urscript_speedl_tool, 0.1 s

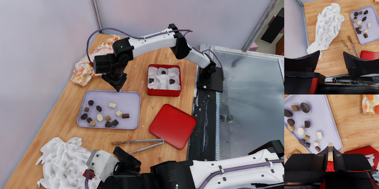R -126 713 515, -33 94 13, 42 2 91, 14. L -92 585 84, -70 64 30, 39 0 92, 86. Camera 817, -1 83 55, 100 1 0

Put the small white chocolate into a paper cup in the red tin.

speedl(in_tool([-0.160, 0.213, -0.084, 0.10, -0.01, -0.27]), a=5) # right
rq_move(234) # right
speedl(in_tool([0.000, 0.000, 0.000, 0.00, 0.00, 0.00]), a=5) # left
rq_move(0) # left
